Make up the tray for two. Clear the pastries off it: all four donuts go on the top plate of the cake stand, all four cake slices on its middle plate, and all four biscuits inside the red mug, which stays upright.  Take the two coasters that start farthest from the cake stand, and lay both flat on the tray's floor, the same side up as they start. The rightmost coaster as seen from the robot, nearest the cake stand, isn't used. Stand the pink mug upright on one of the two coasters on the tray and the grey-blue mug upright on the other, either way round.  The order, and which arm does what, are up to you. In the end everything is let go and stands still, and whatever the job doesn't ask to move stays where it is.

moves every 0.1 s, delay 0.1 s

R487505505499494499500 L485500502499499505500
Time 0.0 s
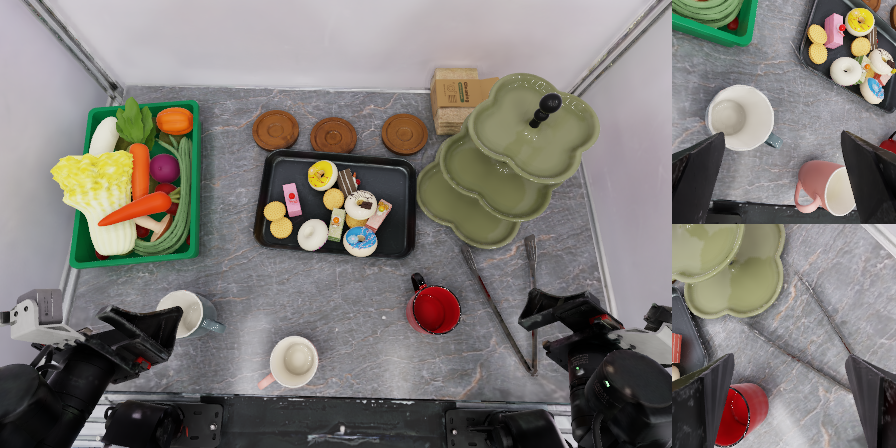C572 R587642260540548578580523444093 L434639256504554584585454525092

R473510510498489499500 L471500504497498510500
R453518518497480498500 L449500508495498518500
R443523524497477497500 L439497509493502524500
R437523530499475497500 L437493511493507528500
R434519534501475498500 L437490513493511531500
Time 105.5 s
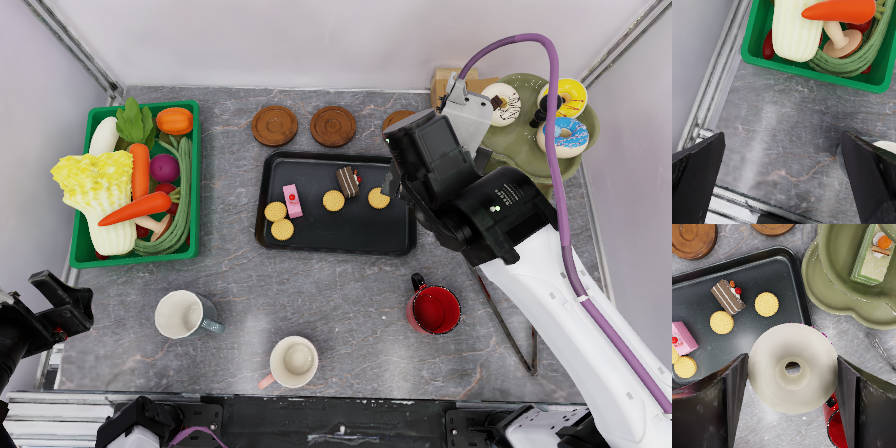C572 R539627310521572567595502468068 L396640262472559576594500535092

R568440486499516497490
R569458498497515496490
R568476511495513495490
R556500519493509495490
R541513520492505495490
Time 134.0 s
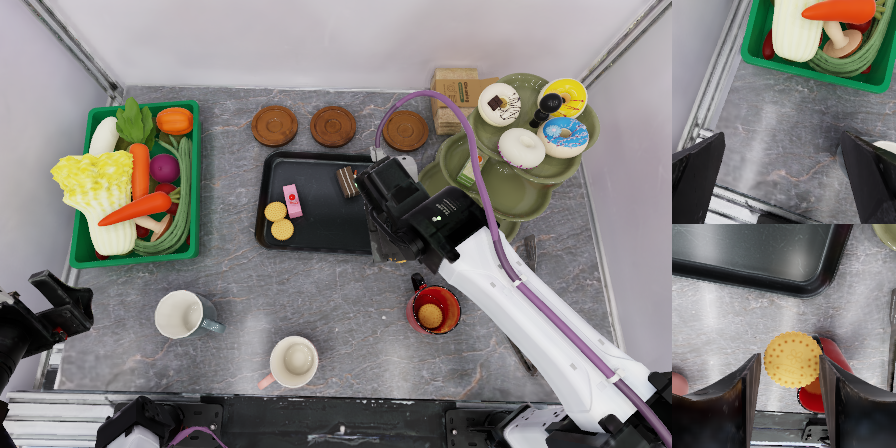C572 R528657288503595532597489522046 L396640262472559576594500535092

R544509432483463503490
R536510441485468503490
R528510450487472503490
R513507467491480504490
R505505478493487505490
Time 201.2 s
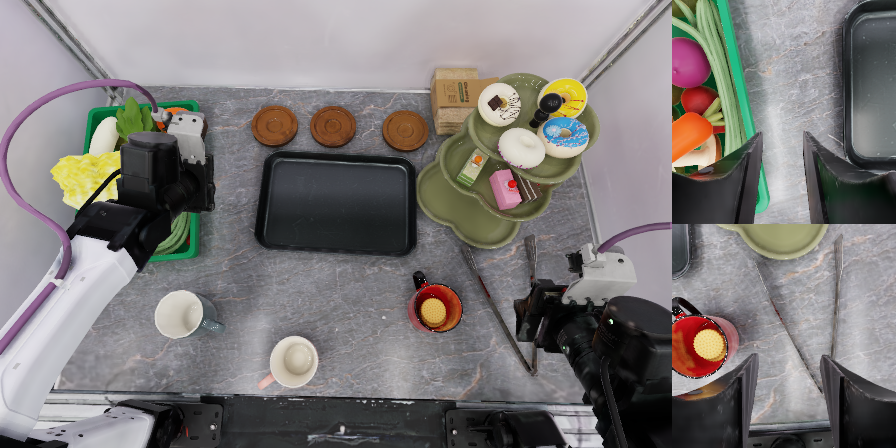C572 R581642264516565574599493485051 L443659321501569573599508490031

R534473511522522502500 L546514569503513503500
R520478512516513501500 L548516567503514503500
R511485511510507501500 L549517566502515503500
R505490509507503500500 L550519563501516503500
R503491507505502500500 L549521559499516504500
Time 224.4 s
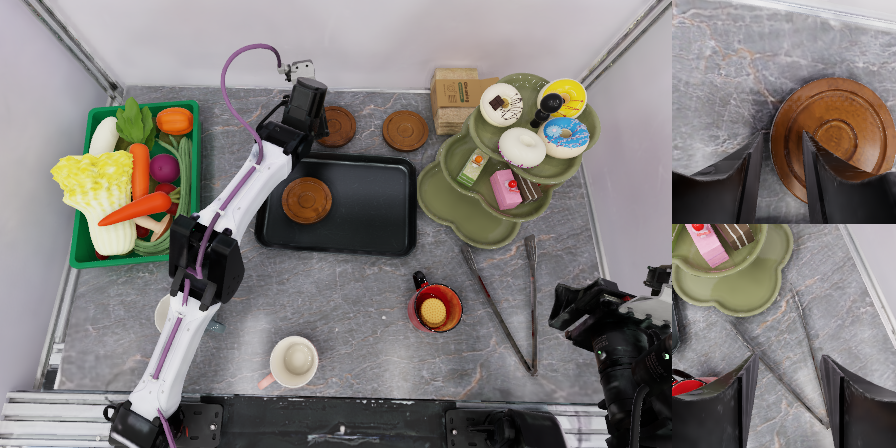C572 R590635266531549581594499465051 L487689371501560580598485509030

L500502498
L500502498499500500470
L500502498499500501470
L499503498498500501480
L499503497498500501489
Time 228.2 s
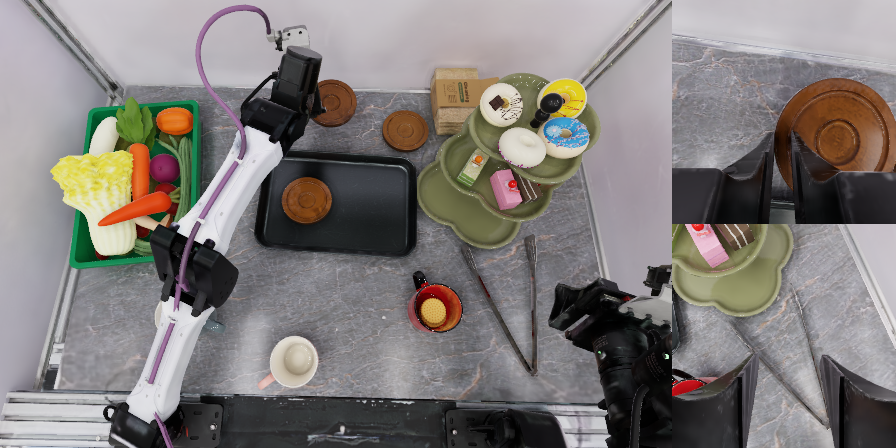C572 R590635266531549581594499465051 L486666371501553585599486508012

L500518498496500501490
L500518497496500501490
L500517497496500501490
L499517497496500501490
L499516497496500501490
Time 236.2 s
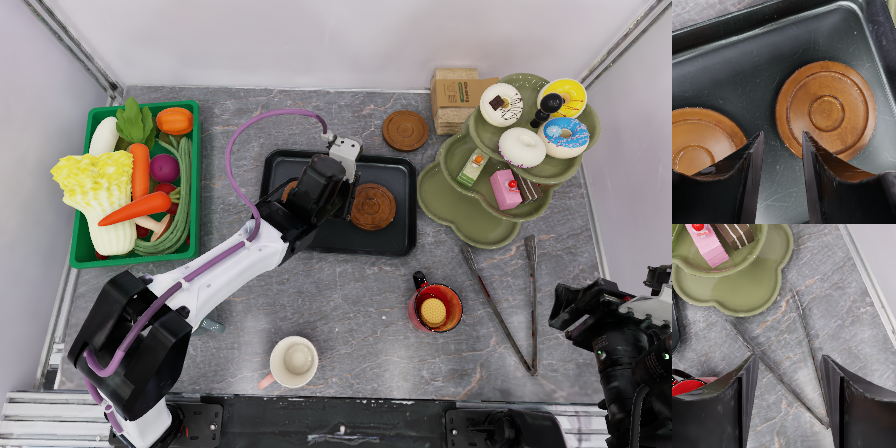C572 R590635266531549581594499465051 L505678320541561568590486459029

L502495501
hold
hold
hold
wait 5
L497490494500501500540
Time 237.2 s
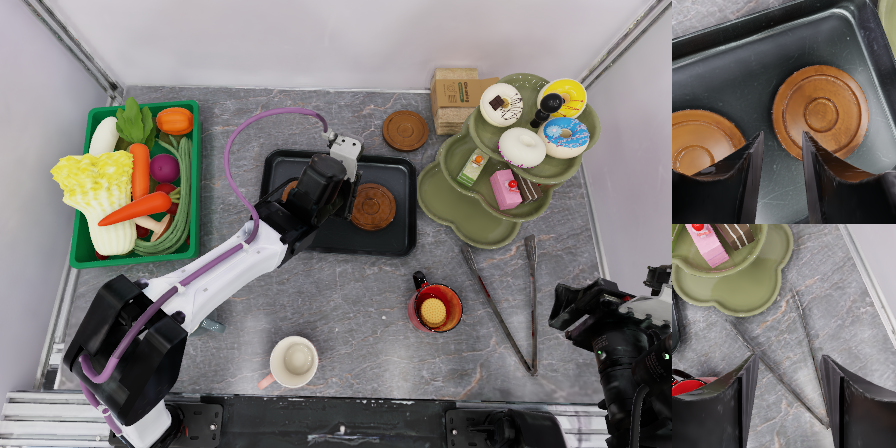C572 R590635266531549581594499465051 L506676320541560569590486459029

L495479487499503501540
L489463472499506502540
L484449459499509503526
L480447444500513504521
L478453436499516506510
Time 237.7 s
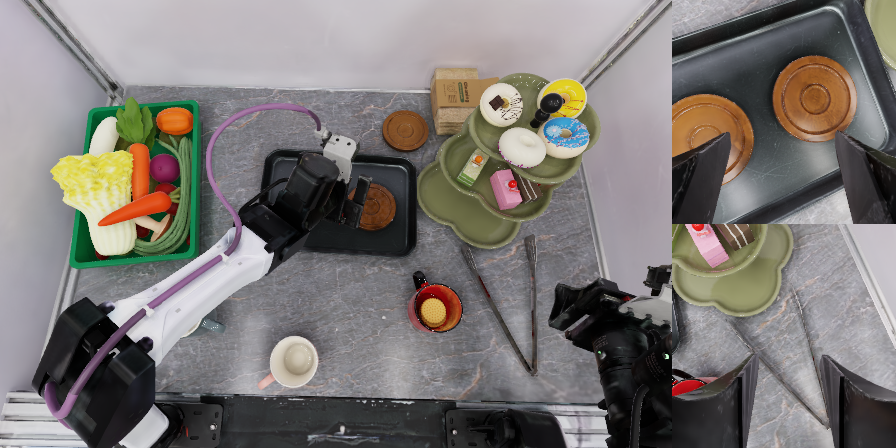C572 R590635266531549581594499465051 L502662313543559569589487456092

L476471427497518508500
L474485424495520510500
L471497421495521511500
L471501420495521511500
L471503419495521511500
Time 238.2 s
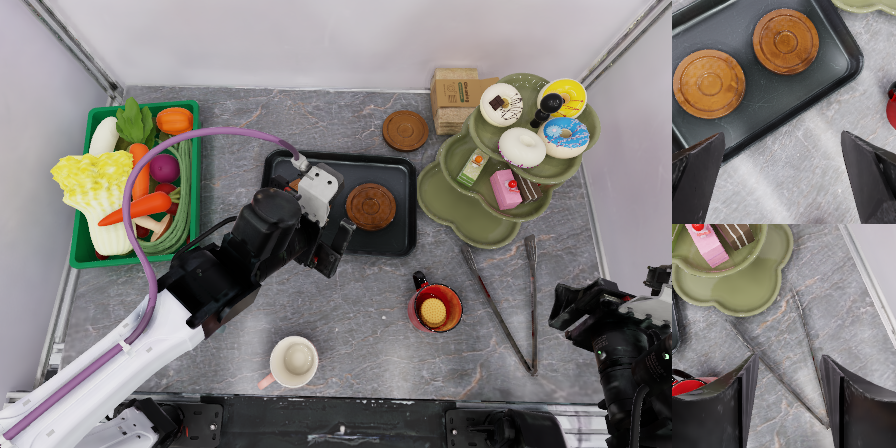C572 R590635266531549581594499465051 L491649287552560560579492439092

L472503420496521510500
L471509420495521510500
L469514420495521511500
L469524421495521512500
L469531422495521512500
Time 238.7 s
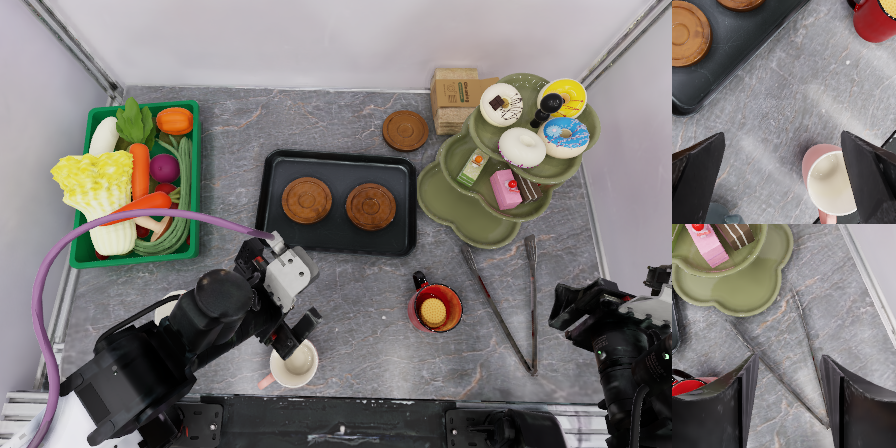C572 R590635266531549581594499465051 L481646259561563548564498423092

L470544428495519512500
L471551435495516512500
L476551452496511511500
L481547467496507509500
L487532484497502507500
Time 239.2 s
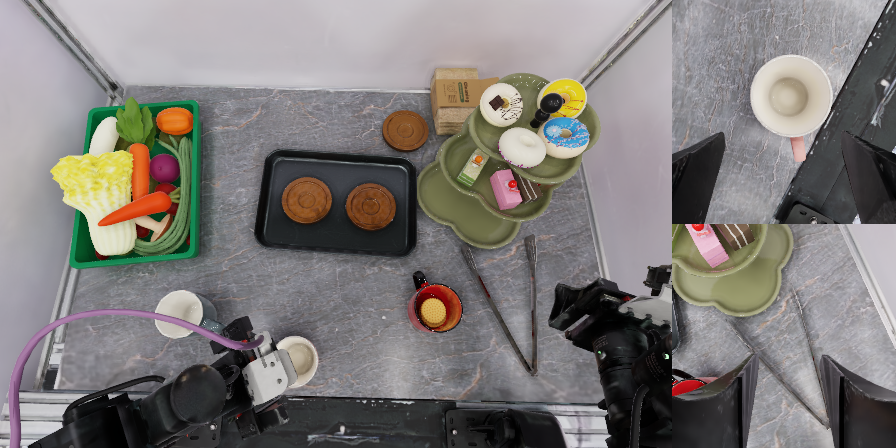C572 R590635266531549581594499465051 L472658236566568533545500411092

L492520494498500505500
L497510498498500504500
L498507499498500503500
L498507498498500503500
L498507498498500503500
L498507499498500503500
L498506499498500503500
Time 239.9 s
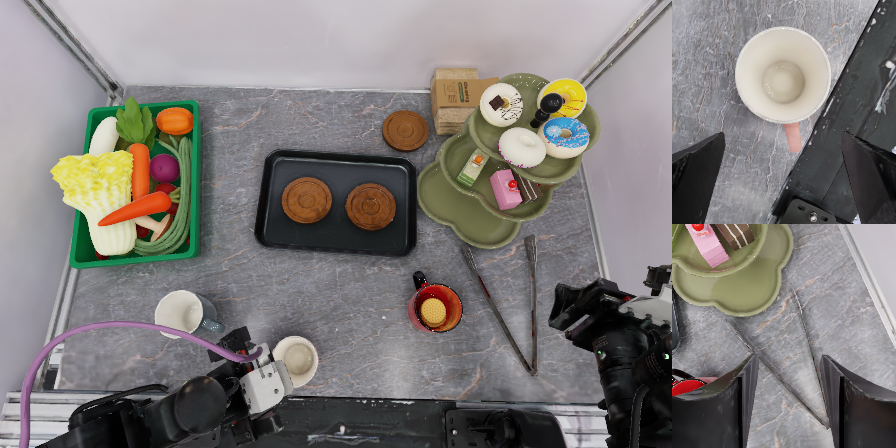C572 R590635266531549581594499465051 L470663234564570532545501410092

L499505499
L499502499
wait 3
L504506501
L509512504
L513516506
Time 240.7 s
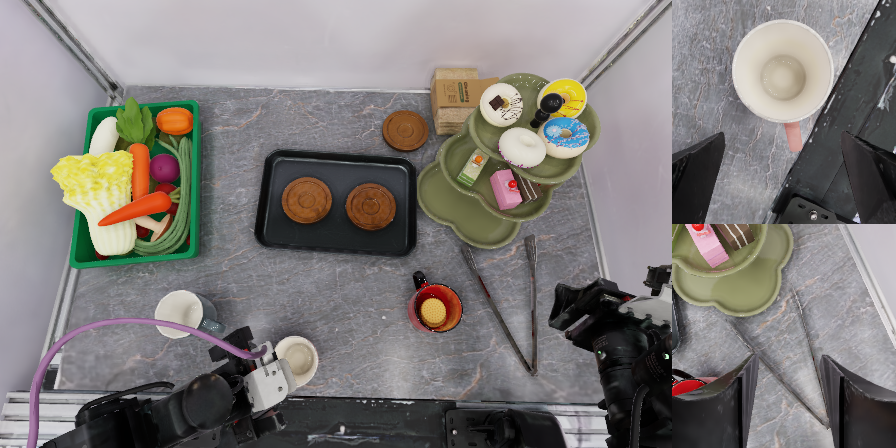C572 R590635266531549581594499465051 L470665234562572531544501410092

L518516509
L522511511502500496500
L524509512503500494500
L524507512503500494500
L524507512503500494500
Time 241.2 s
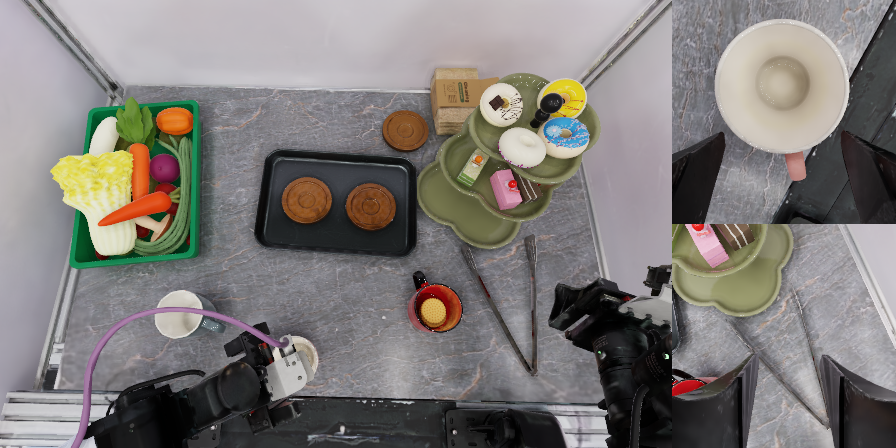C572 R590635266531549582594499465051 L473675236558576529544501410092

L523506512503500494500
L523506511503500494500
L521505510503500494500
L520504510503500494500
L517499509503500494500
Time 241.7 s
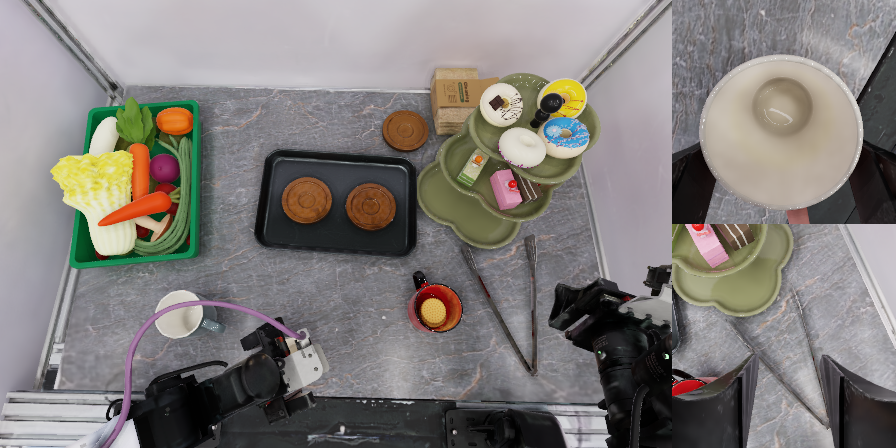C572 R590635266531549582594499465051 L478680238558576530544501410092

L513497507503500495500
L510494505503500495500
L508494504502500496500
L506495503502500497500
L505496503502500497500
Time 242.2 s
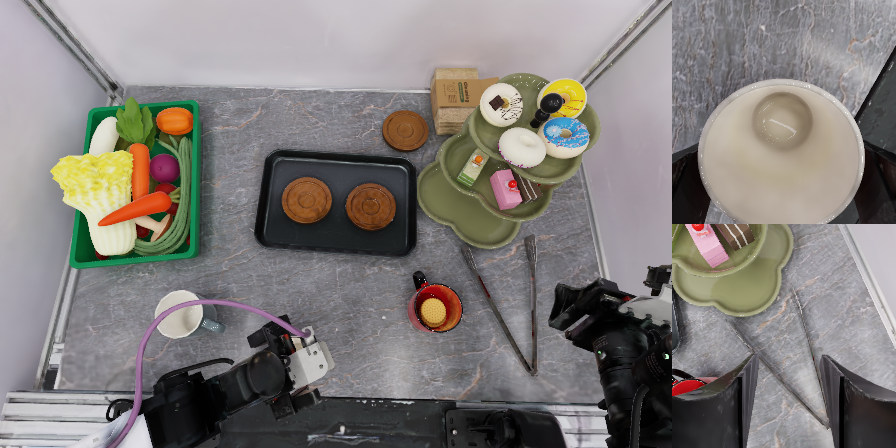C572 R590635266531549582594499465051 L481680239560574530545501410092

L505496503502500497500
L504497502
L502498501
hold
hold
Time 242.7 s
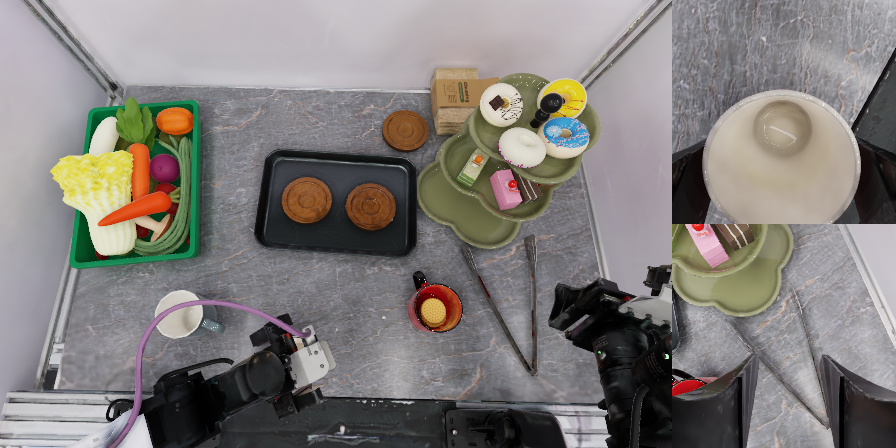C572 R590635266531549582594499465051 L482679239562572531545500410092

hold
hold
L499500500500500500474
L499500500500500500474
L499500500500500500481
L500500500500500501487
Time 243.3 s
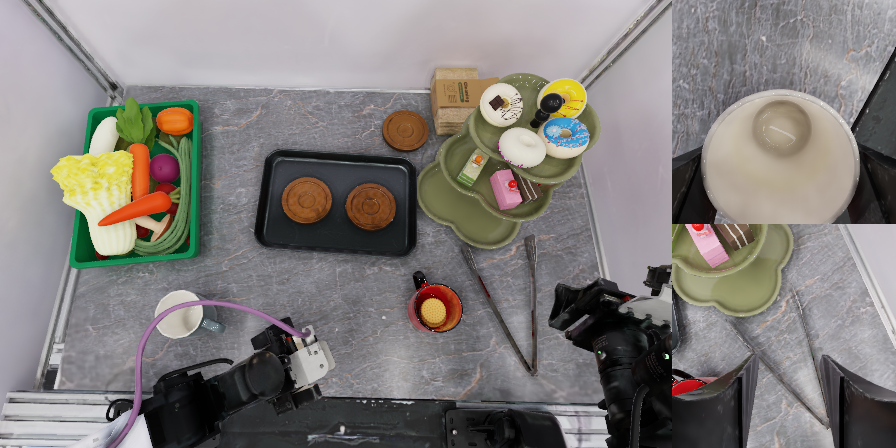C572 R590635266531549582594499465051 L482679239562572531545500411080

L500500500500500501487
L500500500500500501487
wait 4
L500487501
L500475501
L501460502
L506446505
L518446525502498494490
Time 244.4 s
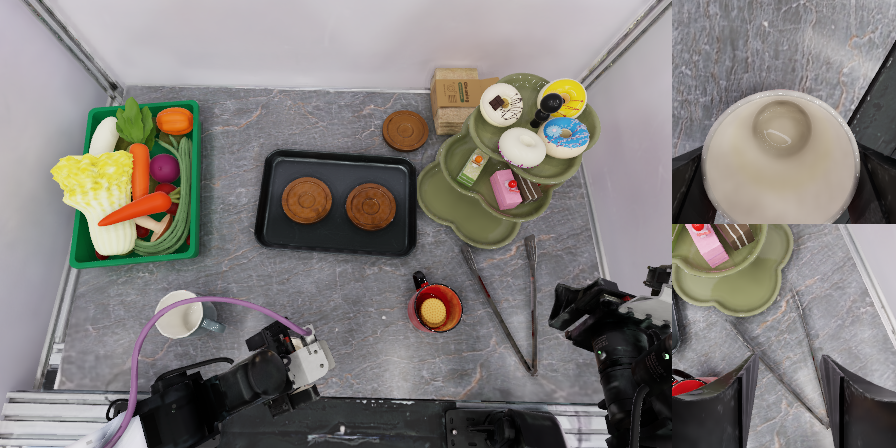C572 R590635266531549582594499465051 L480674239557576530545501411080

L526455543502497493490
L531472560502496495490
L535484568502497496490
L542485569504499494490
L548479572506500490490
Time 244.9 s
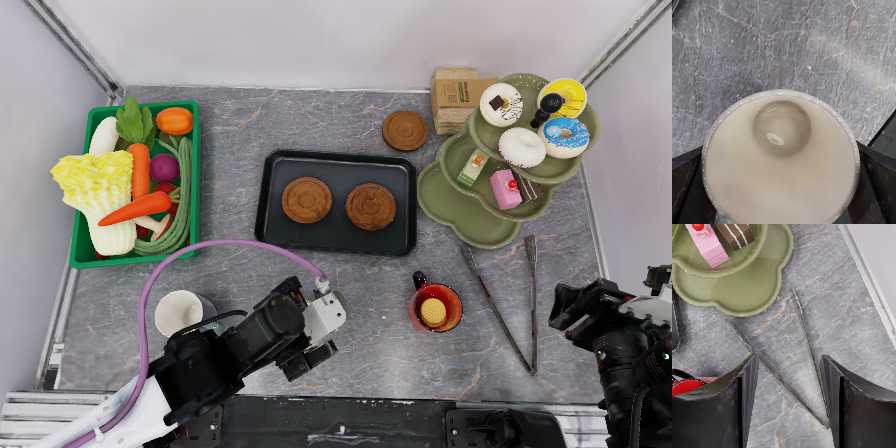C572 R590635266531549582594499465051 L486670258550580533554501416080

L552473576508499488490
L552472579508499488490
L550472580508498489490
L548474579508498490490
L546476577507498490490
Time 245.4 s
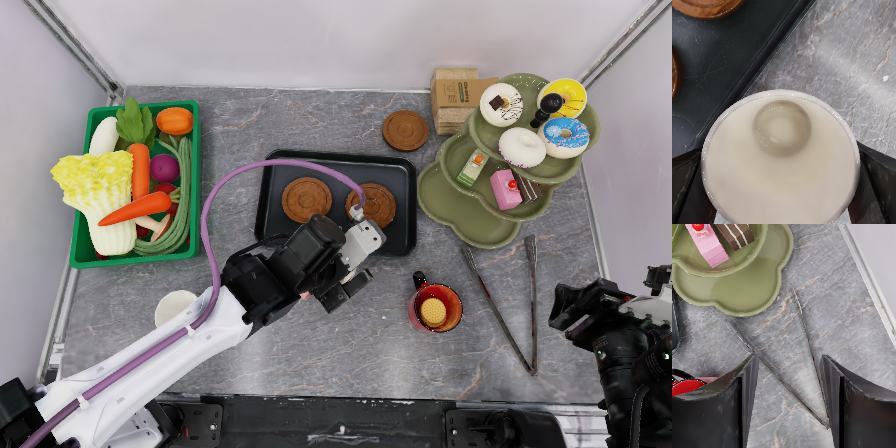C572 R590635266531549582594499465051 L501669285549578539560501420080

L543476575506498491490
L540477572505497492490
L537478570505497493490
L530479557504498494490
L524480546503498495490
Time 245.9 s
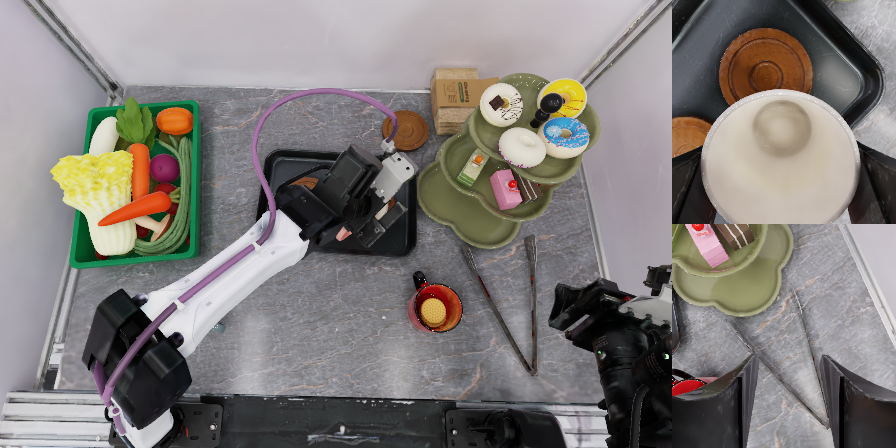C572 R590635266531549582594499465051 L516669312550574545565502424080

L514481527502499496490
L508480514502500496490
L504479506503501495490
L504478506504501495490
L506476508505501494490
